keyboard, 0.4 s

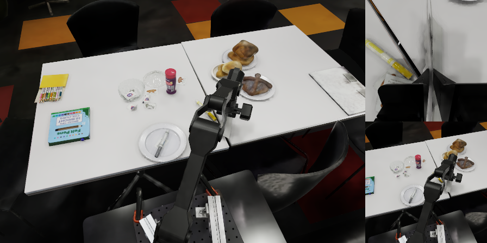R 181 805 731, 11 92 37, 95 1 -30, 3. Camera 851, 0 76 65, 100 0 0

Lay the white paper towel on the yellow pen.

> d21 f22 s2 e3 x3
